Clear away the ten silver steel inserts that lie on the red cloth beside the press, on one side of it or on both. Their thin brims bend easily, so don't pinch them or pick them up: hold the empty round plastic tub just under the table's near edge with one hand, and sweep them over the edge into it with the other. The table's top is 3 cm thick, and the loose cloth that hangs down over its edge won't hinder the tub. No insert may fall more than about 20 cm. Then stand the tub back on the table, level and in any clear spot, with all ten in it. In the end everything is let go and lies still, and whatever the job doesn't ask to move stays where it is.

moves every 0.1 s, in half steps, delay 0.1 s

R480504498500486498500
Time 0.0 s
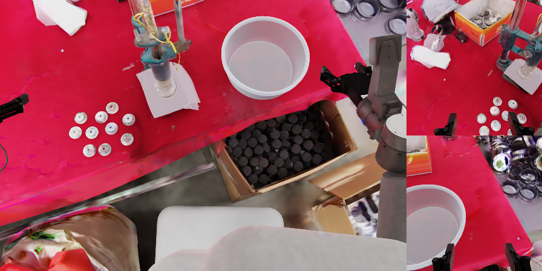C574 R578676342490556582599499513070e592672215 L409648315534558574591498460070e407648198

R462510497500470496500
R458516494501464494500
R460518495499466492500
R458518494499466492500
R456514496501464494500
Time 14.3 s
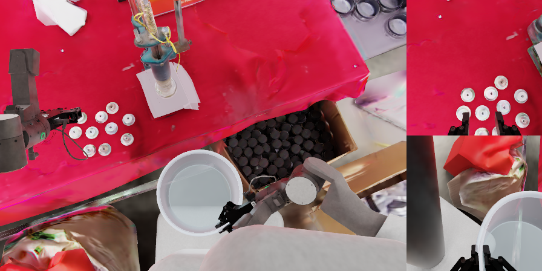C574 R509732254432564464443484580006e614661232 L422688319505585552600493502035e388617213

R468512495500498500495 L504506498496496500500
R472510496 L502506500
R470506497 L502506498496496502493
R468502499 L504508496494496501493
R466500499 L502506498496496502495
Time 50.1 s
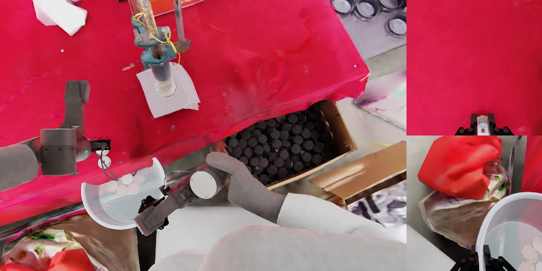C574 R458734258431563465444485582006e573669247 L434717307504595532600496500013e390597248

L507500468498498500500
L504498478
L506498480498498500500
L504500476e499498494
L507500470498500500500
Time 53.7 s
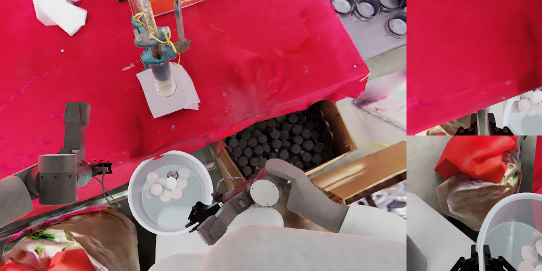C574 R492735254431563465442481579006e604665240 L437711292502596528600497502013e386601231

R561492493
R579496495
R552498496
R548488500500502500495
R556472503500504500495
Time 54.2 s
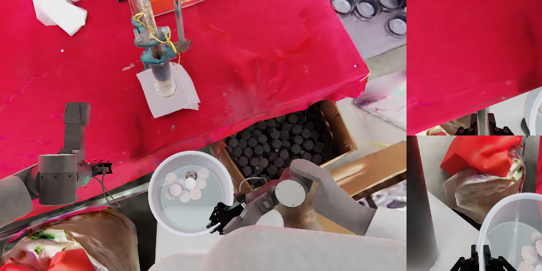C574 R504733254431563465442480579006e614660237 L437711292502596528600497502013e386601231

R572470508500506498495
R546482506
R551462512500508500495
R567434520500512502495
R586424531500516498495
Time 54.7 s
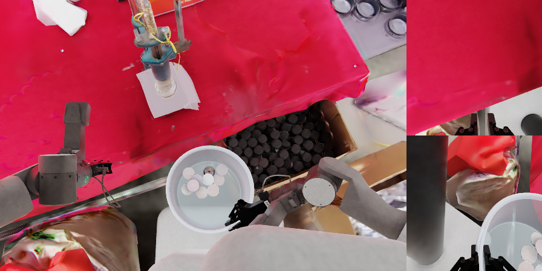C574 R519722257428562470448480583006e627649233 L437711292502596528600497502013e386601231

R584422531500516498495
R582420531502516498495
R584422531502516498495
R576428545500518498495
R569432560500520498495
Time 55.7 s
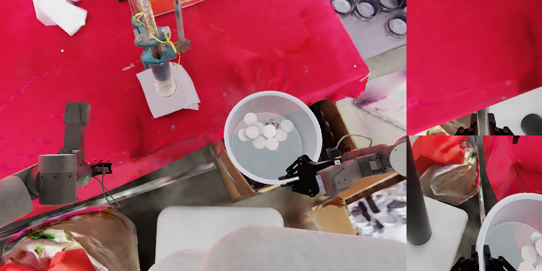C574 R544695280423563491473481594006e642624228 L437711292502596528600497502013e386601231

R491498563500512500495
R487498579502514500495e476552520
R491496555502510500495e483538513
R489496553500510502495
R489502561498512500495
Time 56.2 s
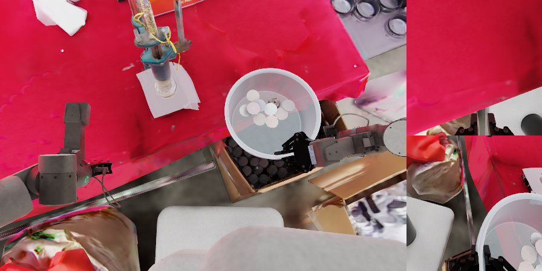C574 R542694294423563498481480596006e639632232 L437711292502596528600497502013e386601231

R485498579502514502495
R489496553502508502495
R491496553502510500495
R490498565500512498495
R487496579502514500495
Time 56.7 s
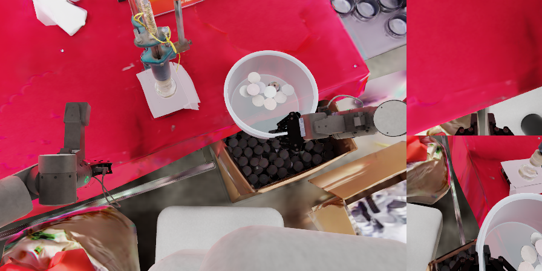C574 R539695308423563505491481598006e634639238 L437711292502596528600497502013e386601231

R489496553502508500495
R491498553500510500495
R490500565500512500495
R488498575502514500495
R489496553502508500495
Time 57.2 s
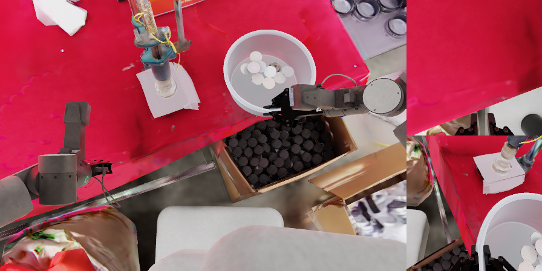C574 R536695325424563514502481598006e627644246 L437711292502596528600497502013e386601231

R492506542500506500495
R495514540500508500495
R495516538500508500495
R495512532
R496508526500504500495
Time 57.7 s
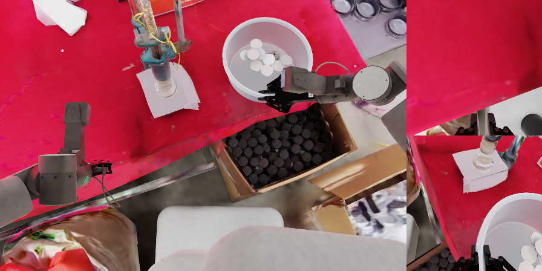C574 R534698333425563517506481598006e623647251 L437711292502596528600497502013e386601231

R496506522
R499504514
R501506508
R502510504
R502514502
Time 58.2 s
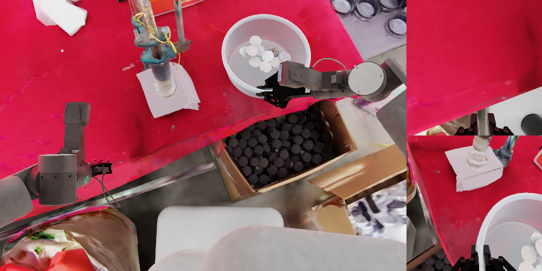C574 R534700337425563518508481598006e620648253 L437711292502596528600497502013e386601231

R500516502
R500512500e493510493
R500506500
hold
hold
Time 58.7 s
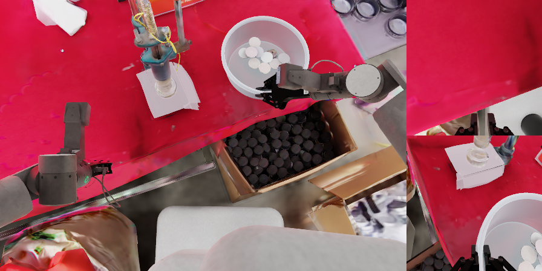C574 R534702337425563519508480598006e619649253 L437711292502596528600497502013e386601231

hold
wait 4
R502502500500502500530 L494492499494500499521
R502502500500502500530 L488484499492500499521
R504492498498502496540 L483480507496500500540
R508482497499502492534 L485482507496500500531
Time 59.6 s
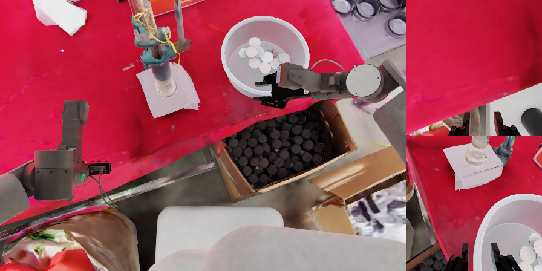C574 R534701337425563519509481598035e619649252 L436709291503597524600497501037e386602228

R510470499501502490523 L486484505496498500519
R512468501501502490510 L485482507496498500500
R510468503501502490500 L488482505
R510468503501502490500 L485482507498500500500
R510468501501502490500 L486484503496500500500
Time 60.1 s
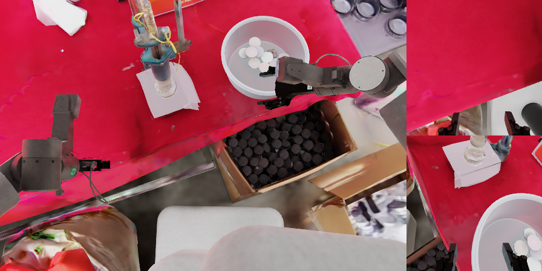C574 R536695337431569520509481598063e621646253 L432705291503598520600497501062e385606222

R510470501501502490500 L486484505496500500500
R512476501501500490507 L488486505498498500508
R514480499501500492507 L488488503498498500508
R516482499501502492505 L490488501498500500505
R516484499499502494500 L490490503
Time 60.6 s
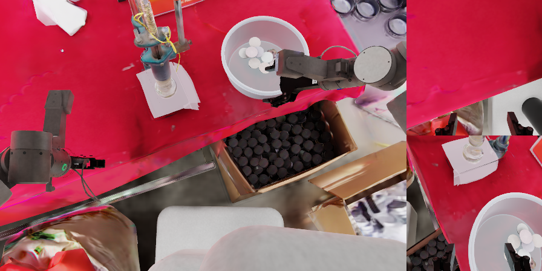C574 R538689337436574521509480598069e623643254 L430702290503599516600497501069e386609219

R514484501501500494500 L490490503498498500500
R514488503501502494500 L490492501
R510488501 L492492503
R510490499500500496500 L494494501
R510490499500500496500 L494494501498500500500
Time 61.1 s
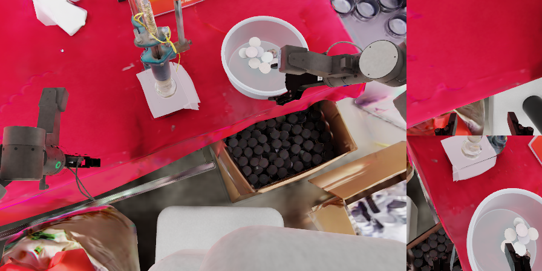C574 R541686336440577521508481598070e625641255 L427700290503599515600497502069e386610217

R510492501500502496500 L494494501
R508494501500502496500 L494494503
R508494501e509480507 L496494504
R508492501500500496500e511478507 L496494502
R512492501501500494500 L494496501498500500500
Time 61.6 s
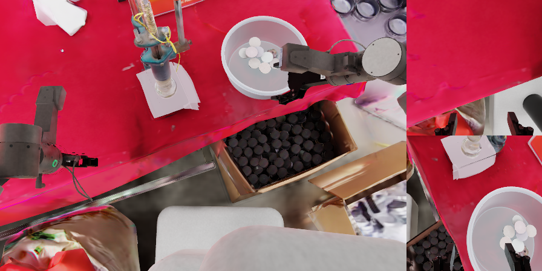C574 R542684336442578521509481598070e626639255 L426699290503599514600497502069e386610217

R508492501 L496496502
R508494501500502496500 L494494503
R508494501 L494494503
R508494499500500496500 L494496501
R510494499 L496496502
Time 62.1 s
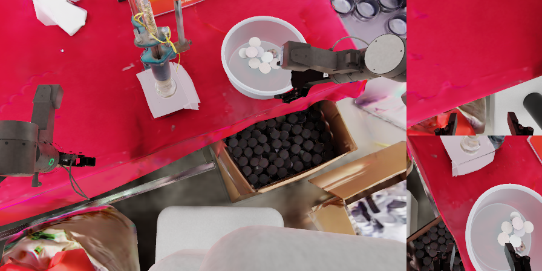C574 R544682336444580521509480598070e627636256 L425698290503599513600497501069e386610216

R508494501500500496500 L496496502498500500500e498490504
R506496501e506484504 L498496502e497488506
Re506486504
R504500502
hold
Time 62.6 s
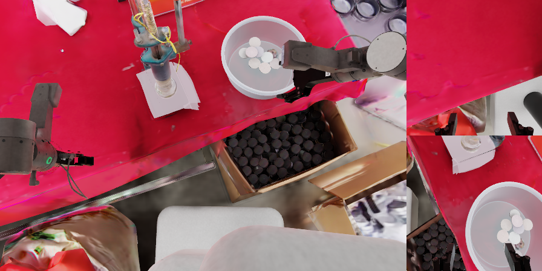C574 R545681336445581521508480598070e628634257 L425697291503599512600497501069e386610217

hold
hold
hold
hold
hold
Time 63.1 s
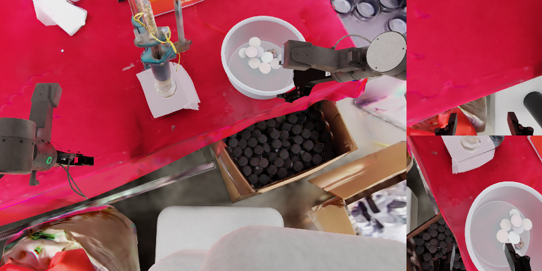C574 R545681336446581521508480598070e628634257 L425697291503599512600497501069e386610217

hold
hold
hold
hold
hold
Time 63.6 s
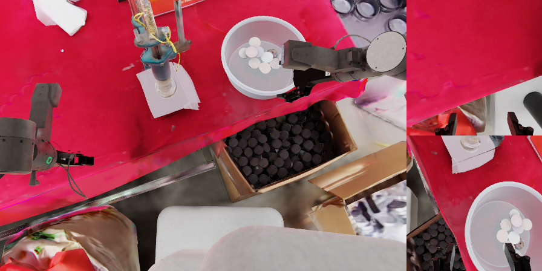C574 R545681336446581521508480598070e628634257 L425697291503599512600497501069e386610217

hold
hold
hold
hold
hold
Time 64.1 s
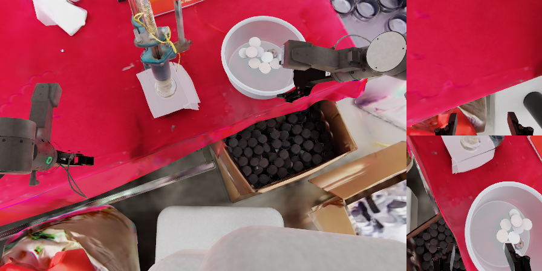C574 R545681336446581521508480598070e628634257 L425697291503599512600497501069e386610217

done
